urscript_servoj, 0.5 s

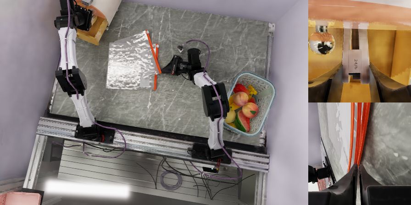R joints 22 131 76 14 -53 40, 395 12 26, 13 90 -41, 20 -42 -88, 5. L joints 16 129 129 -55 16 23, 530 424 161, 60 -12 -79, -20 -98 0, 36. Camera -52 -11 1371, 19 3 -98, 17 -99 0
servoj([0.3780, 2.2803, 1.3242, 0.2368, -0.9178, 0.7043]) # right
rq_move(241) # right
servoj([0.2820, 2.2530, 2.2460, -0.9612, 0.2809, 0.4041]) # left
rq_move(154) # left

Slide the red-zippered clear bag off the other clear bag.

rq_move(255) # right
servoj([0.2708, 2.2506, 2.2495, -0.9624, 0.2896, 0.3986]) # left
rq_move(181) # left
